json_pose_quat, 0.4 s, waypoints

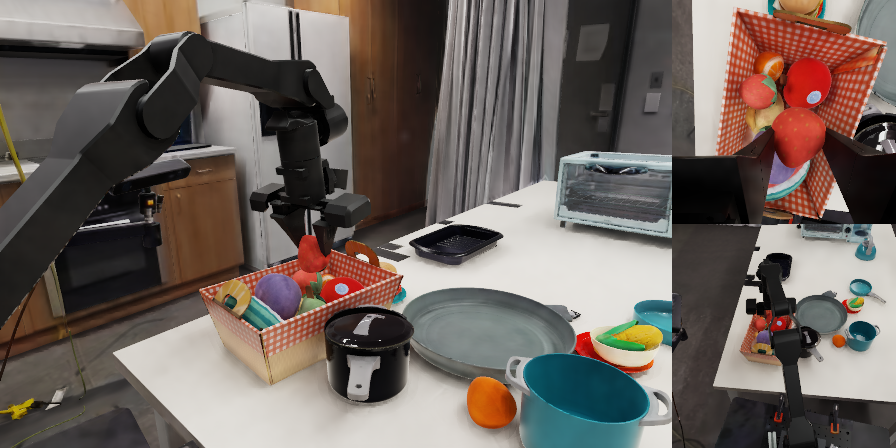R 471 202 152, 15 6 -99, 27 -96 -2, 37. Camera 109 -312 367, 60 75 -27, 78 -63 -3
{"arm": {"position": [0.471, 0.202, 0.152], "rotation": [0.019, -0.988, -0.135, -0.077], "gripper": 0.037}}

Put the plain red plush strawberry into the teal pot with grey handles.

{"arm": {"position": [0.472, 0.197, 0.158], "rotation": [0.025, -0.987, -0.134, -0.080], "gripper": 0.032}}
